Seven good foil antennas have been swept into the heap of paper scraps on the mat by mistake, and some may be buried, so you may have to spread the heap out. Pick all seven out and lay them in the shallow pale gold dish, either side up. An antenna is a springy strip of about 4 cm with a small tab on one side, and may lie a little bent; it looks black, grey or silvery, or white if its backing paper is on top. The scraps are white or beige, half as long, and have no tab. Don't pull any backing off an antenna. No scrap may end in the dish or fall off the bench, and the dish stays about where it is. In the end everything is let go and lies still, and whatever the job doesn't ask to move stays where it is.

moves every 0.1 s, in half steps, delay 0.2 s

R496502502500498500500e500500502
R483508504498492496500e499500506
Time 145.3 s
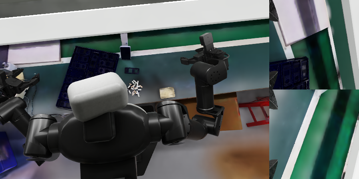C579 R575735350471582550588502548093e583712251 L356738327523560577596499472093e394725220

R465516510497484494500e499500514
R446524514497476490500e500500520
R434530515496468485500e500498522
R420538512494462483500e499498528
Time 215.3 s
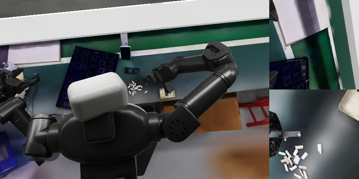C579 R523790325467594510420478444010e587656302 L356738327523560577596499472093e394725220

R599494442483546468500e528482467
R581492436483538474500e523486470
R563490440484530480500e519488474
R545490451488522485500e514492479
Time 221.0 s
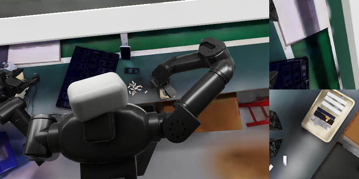C579 R528791315495600502437498423013e575655311 L356738327523560577596499472093e394725220

R388506490500410496500e370508552
R397506485501418494500e373514539
R401504483500428496500e385512524
R415502483502442496500e402510514
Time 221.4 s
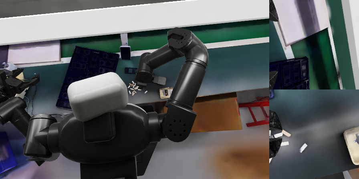C579 R506792314498600499497499400013e551656322 L356738327523560577596499472093e394725220

R435500485502458496500e425510506
R461500490502476498500e456506501
R482500498500490500500e484502500
R496502500
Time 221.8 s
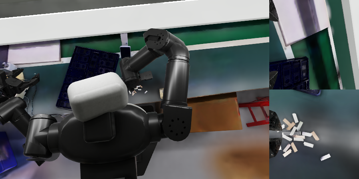C579 R493792311500600500528500404013e536657325 L356738327523560577596499472093e394725220

hold
hold
hold
hold
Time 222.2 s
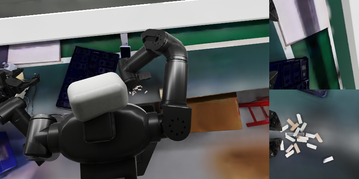C579 R492792311500600500530500405013e534658325 L356738327523560577596499472093e394725220

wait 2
R496508502
R492516501
R492516501
R496514500e516534498
R500516500e525538497
R497516494
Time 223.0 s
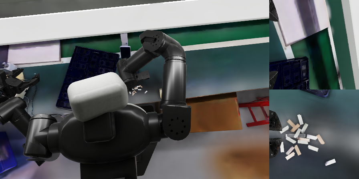C579 R491795313501600501531500405013e533661325 L356738327523560577596499472093e394725220

R496514496
R504508500
R508502501e523514496
R512500501e528516497
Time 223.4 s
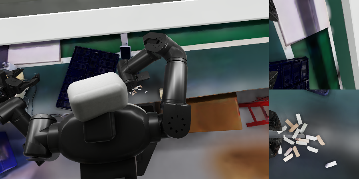C579 R491797312500600500530500405013e536666324 L356738327523560577596499472093e394725220

R506500497
R506500499
R510500501
R510500501
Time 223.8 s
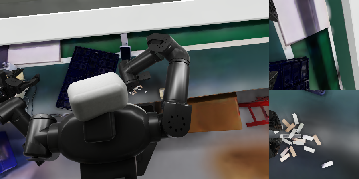C579 R493797312500600500530500405013e539667324 L356738327523560577596499472093e394725220

R510500503
R506500499e517512496
R505500494e519514496
R497504490
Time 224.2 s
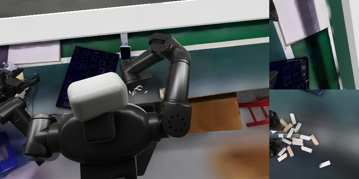C579 R495797313501600501530500405013e541668324 L356738327523560577596499472093e394725220

R497506494
R496506498
R496504500
hold
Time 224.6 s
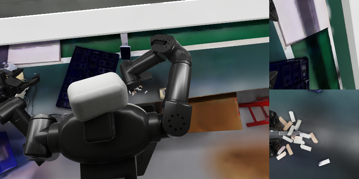C579 R494798312500600500530500405013e542669323 L356738327523560577596499472093e394725220

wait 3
R498502500500500500495
R498502500500500500495
R500502498500500500495
R500502498500500500495
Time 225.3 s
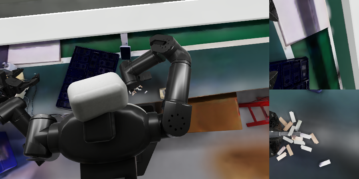C579 R494798312500600500530500405007e541670323 L356738327523560577596499472093e394725220

R500502498500500500495
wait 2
R502490496500500500508
R503478492
R503472494
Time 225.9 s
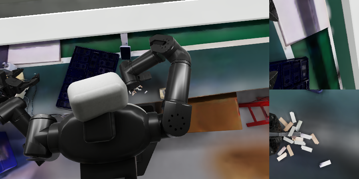C579 R494798312500600500530500405005e542669323 L356738327523560577596499472093e394725220

R503476492
R508480485
R510482479
R508482479e521502496
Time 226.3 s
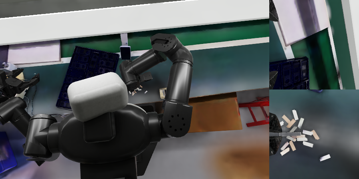C579 R495794309500600500530500405005e543668323 L356738327523560577596499472093e394725220

R508482481e521502496
R504490484
R501496494
hold
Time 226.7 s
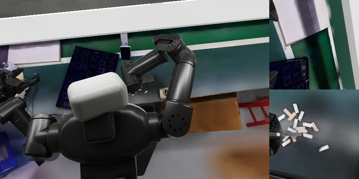C579 R497791305500600500530500405005e546668323 L356738327523560577596499472093e394725220

hold
R508500499500504500500e508498499
R525500497496516502500e526492497
R547502493492532501500e549484491
R567502497492546501500e568480485
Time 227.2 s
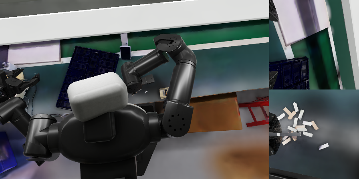C579 R498791304499600498525499403005e550667322 L356738327523560577596499472093e394725220

R576502500494560501500e583476477
R582500505494574501500e592472466
R584496509496586502500e599472456
R590496520500594500500e600472444
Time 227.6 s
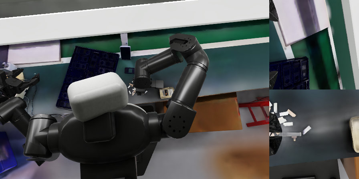C579 R511791303495600493483493402005e565663317 L356738327523560577596499472093e394725220

R594496522500596496500e597476436
R598498521501596494500e588482429
R595500518503592492500e578488428
R594500508501582490500e566492431
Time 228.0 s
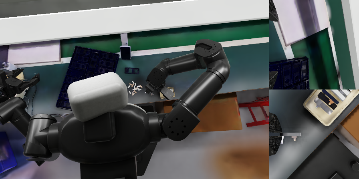C579 R529791308493600498423493436005e583659306 L356738327523560577596499472093e394725220

R581502497499568492500e551496439
R563502495499552494500e535498451
R537502494498532496500e521500470
R514500499500512498500e507500489
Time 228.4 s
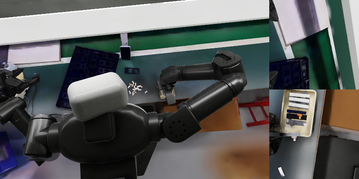C579 R546791308499600500402499482005e594658294 L356738327523560577596499472093e394725220

hold
hold
hold
hold
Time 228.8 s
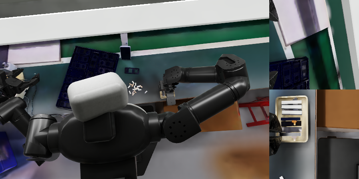C579 R548791308500600500401500487005e596658292 L356738327523560577596499472093e394725220

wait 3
R500502500
R500506500
R500510498
R500510500
R500510500
R500510502
R500506502
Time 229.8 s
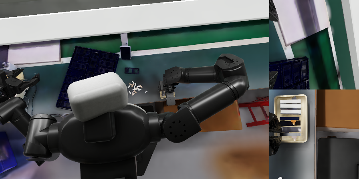C579 R548793308500600500401500487005e595658292 L356738327523560577596499472093e394725220

hold
hold
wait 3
R500500500500500500525
R500500500500500500525
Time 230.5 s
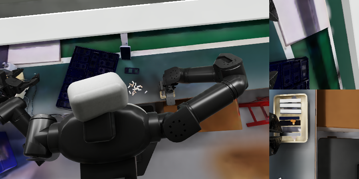C579 R548794308500600500401500487005e595658293 L356738327523560577596499472093e394725220

R500488500500500500519
R500476500500500500507
R500468500
R500468500
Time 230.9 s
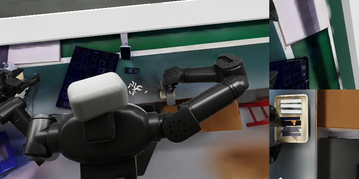C579 R548792308500600500401500487029e596658292 L356738327523560577596499472093e394725220

R498478500
R498480500
R500474496
R500470500
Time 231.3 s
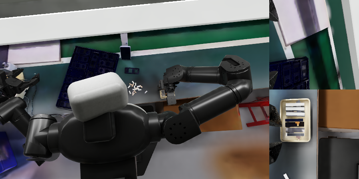C579 R548787308500600500401500487030e598656288 L356738327523560577596499472093e394725220

R498468500
R498478500
R498490500
hold
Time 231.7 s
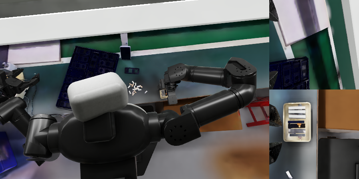C579 R548781308500600500401500487030e600655285 L356738327523560577596499472093e394725220

hold
hold
hold
hold
hold
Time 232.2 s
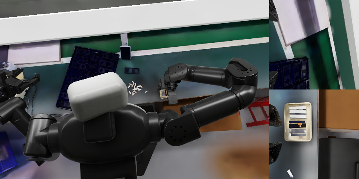C579 R548781308500600500401500487030e601654284 L356738327523560577596499472093e394725220

hold
hold
hold
hold
